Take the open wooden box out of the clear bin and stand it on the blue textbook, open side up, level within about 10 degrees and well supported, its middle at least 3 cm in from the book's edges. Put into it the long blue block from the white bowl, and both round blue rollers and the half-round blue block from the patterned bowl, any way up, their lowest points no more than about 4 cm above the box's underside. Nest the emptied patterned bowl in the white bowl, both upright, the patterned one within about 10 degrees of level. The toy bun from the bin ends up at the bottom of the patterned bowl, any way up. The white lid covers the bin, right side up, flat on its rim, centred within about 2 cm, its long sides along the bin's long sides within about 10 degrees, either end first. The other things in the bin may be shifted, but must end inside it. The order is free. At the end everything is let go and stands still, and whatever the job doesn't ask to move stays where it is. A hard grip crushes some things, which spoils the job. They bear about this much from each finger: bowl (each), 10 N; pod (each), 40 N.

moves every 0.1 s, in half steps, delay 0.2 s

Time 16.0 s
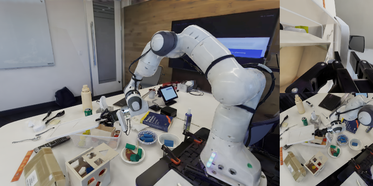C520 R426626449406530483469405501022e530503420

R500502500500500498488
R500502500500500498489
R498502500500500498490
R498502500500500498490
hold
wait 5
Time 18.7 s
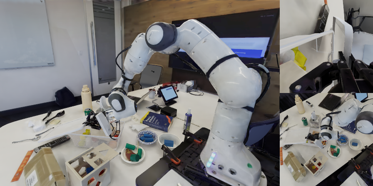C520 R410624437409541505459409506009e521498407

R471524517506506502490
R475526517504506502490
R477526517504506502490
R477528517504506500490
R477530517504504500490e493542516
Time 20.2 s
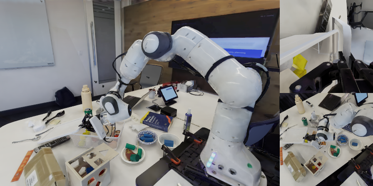C520 R403629439410542510459409505009e517506408

hold
R500498494
R500498494
R500498494
R500498496
R500498496
R500498496
R500498496
R500498496
R500498496
R500498496
R502498496
hold
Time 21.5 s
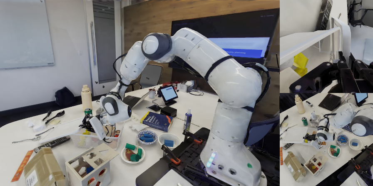C520 R403630440410541511459409506010e517508409

hold
R504498502
R504498502
R504498502500500500514
R504498502500500500514
R504498502500500500514
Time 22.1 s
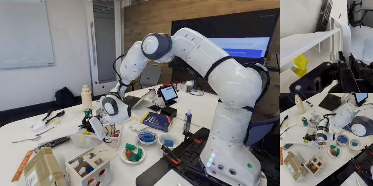C520 R402630439410541511459409506009e517508409

R502496502500500500505
R500496502
R498494500
R498494500
R500496498
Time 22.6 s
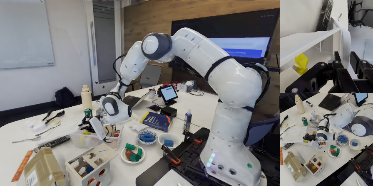C520 R403630439410542511459409506023e517507409

hold
hold
hold
R526490499502496500500
R554478496502494498500
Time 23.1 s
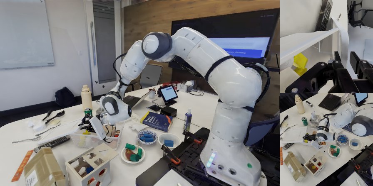C520 R403630439410542511459409505023e518506409

R552476496502492498500
R558470498508482496506
R558468500514470492506
R556474502518462487500
R552478504518458485500
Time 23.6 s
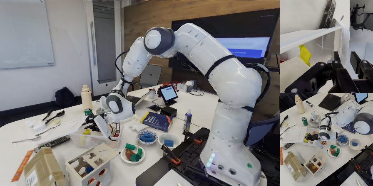C520 R410628439411545508455411500027e520501409

R544484505519456483500
R538488505519456481500
R534492505519456479500
R532496507521458479500
R530498507521458479500
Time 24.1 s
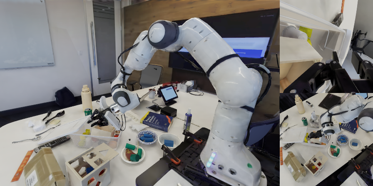C520 R419625440416553490451416476030e524495409

R530498509521458479500
R528500507523456479500
R526500507523456479500
R524500505523456479500
R522498505521456481500
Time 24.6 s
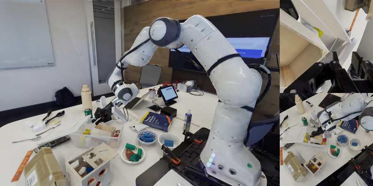C520 R425624442428565476451428451030e525492408

R520498507521454481500
R520498509521454483500
R518498511521454483500
R516500511521454481500
R516500511521454481500
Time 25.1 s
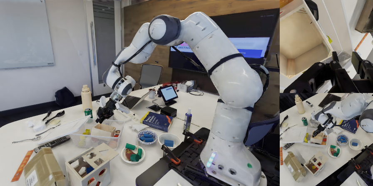C520 R432623443445577469460443429030e524490404

R516502511521454481500
R506502508516466487500
R506504508514468488500
R506504508514470490500
R508504510514470488500
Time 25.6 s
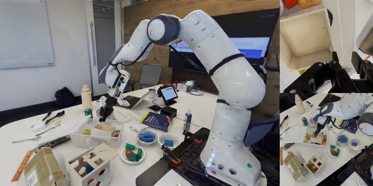C520 R437622444462587467474456414030e523489401

R508504512514468488500
R508502510514468488500
R508502510514466488500
R502504508510476492500
R496504506506482496500
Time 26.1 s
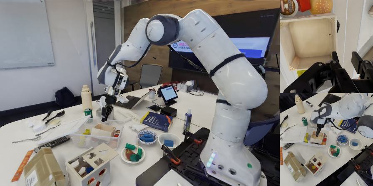C520 R440622446475592470487466407030e521488398

R492506504502488498500
R492506504502490498500
R492506506502492500500
R490506504502492500500
R490506504500494500500
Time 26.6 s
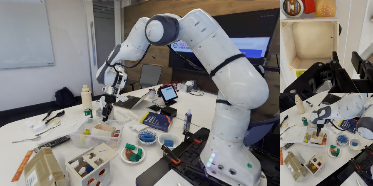C520 R441622446479593471491469405030e521488397

R492508504
R492510504
R496512504
R498510502
R500506502
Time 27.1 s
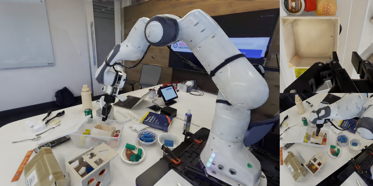C520 R440622446480594471494469405030e520489397

hold
R500496502
R500494502
R500496500
R500496498
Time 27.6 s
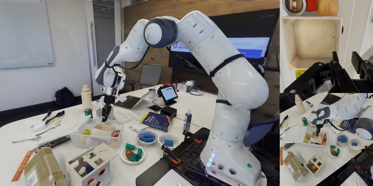C520 R440623447481594471494469405030e520490398

R500496496
R500496494
R500496496
R500496496
R502496498
R502496498
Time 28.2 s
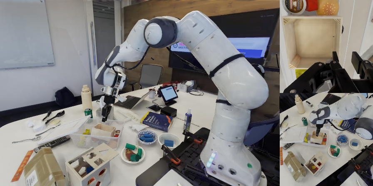C520 R440623447480594471494469405030e519491398

R502496498
R502496498
R496522490
R491548482
R487568478
R485582482
R484572493
R482566501
R478556505
R478550507504502504500
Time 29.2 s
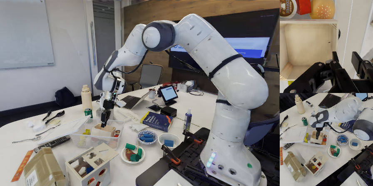C520 R440631441482593468495467406030e518494399

R480540509504502504500
R480538511504502504500
R482536511506502504500
R482538509506502502500
R482540509506502502500
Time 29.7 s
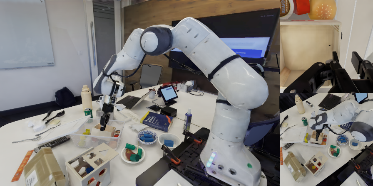C520 R438636440481593467495466406030e516498399

R482540507506502502500
R484538509506504502500
R486532510506504502500
R486528510506504502500
R486524512506502502500
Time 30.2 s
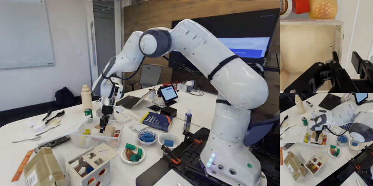C520 R438639439481593468495466406030e515500399

R486522512504502502500
R488520510504502502500
R490520510
R492520510
R494516506
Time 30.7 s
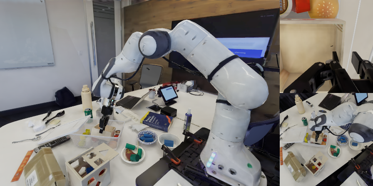C520 R437640440481593468495466406030e514501400

R496508504
hold
hold
R500496498
R502496500
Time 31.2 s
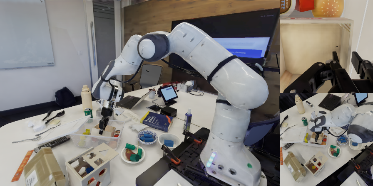C520 R436643441480593469494468406030e513503400

R504498500
R504498500
R504498500
R504498498
R504498498
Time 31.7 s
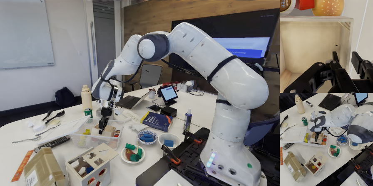C520 R435642441480593470495468405030e513503400

R504498498
R504498498
R504498498
R504498496
R504498496
R504498496
R502498496
R502496498
R502496498500500500470
R502496498500500500470
R502496498500500500473
R500496500500500500484
R500496502500500500494
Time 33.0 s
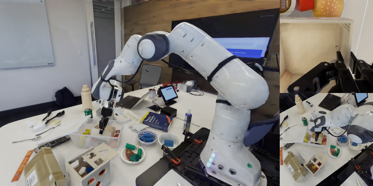C520 R436642441480593470495468405006e513503399

R500498502500500500494
R500498502500500500494
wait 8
R500476498
R500452494
R500428490
R502414486
R503410480
R507410480
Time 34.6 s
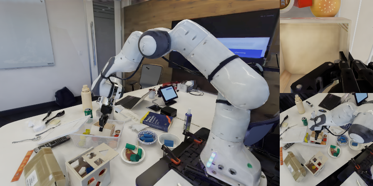C520 R435636441479593470495469405005e515499398

R511398482
R512384486
R540390511502504492494
R569402534506508490494
R588444547506510490494
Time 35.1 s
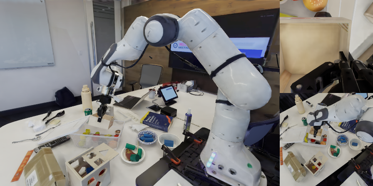C520 R434618440478593470495468405005e519488394

R596482551506510488494
R592510549506510488494
R565518532504506490494
R557522536506506492494
R557522544508504494494
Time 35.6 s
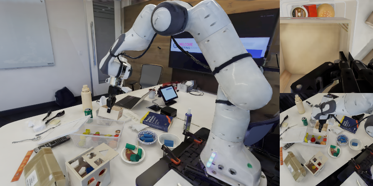C520 R449609450481595474488472405005e526479392

R564524556510506494494
R550520548510504496494
R554520552510502496494
R554522554510502496494
R562526562512504494494
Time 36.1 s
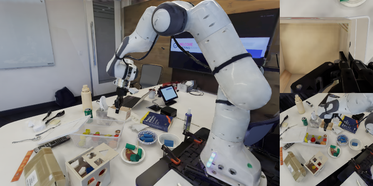C520 R461613457484596477481474405005e527479394

R548522551510502496494
R552526554510502494494e507508526
R554528558510502494494
R562532566512504494494
R546530555510502496494
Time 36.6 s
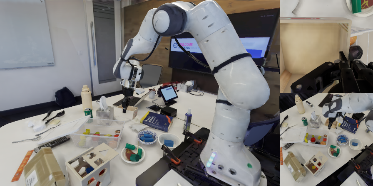C520 R472615465486597480477478405005e529479397

R548532557510502494494
R550536560510502492494
R558538568512502492494
R546534559510500494494
R550536562510500494494
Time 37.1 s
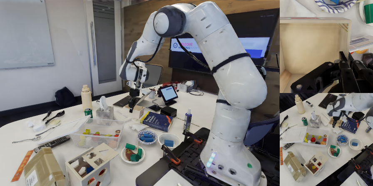C520 R483619473488598484471481406005e530480400

R554536564512502492494
R560538572512504492494
R548534561510502492494
R550534562510502492494
R552536568512502492494
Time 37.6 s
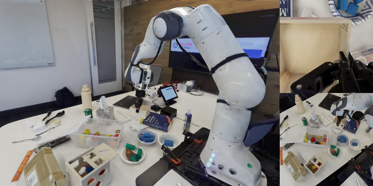C520 R495623481491599488467486407005e531482404

R558538576512502492494
R544534567510500494494
R546536571510500494494
R546536577510500494494
R551538580512502492494
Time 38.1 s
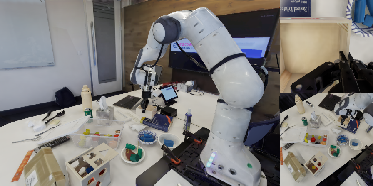C520 R507627490494599492462490408005e532485408

R540536571510500494494
R536534567510500494494
R530532561510500494494
R524530557510498494494
R520528553508498496494
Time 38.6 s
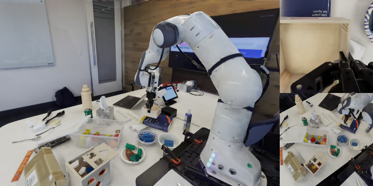C520 R517630497497600495458494409005e533488412

R516526550508498496494
R511524546506498496494
R509524544506496496494
R507522542506496498494
R505522540506496498494
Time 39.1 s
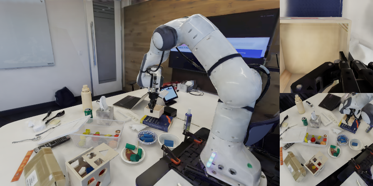C520 R522632501498600497456496410005e533490415

R507522540506496498494
R503522538506496498494
R499520534506496498494
R495518530506496498494
R493518528506496498494
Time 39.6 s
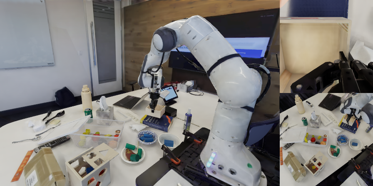C520 R524633504499600497456497410005e533492416

R491516528506496498494
R491516528506496498494
R493516522504496498494
R495514516
R496510508
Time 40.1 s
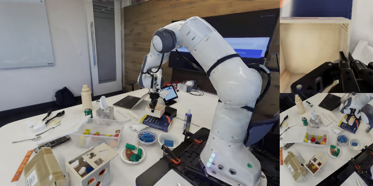C520 R524634506500600499456499410005e533493417

R498504504
hold
R500494498
R500494496
R500494494
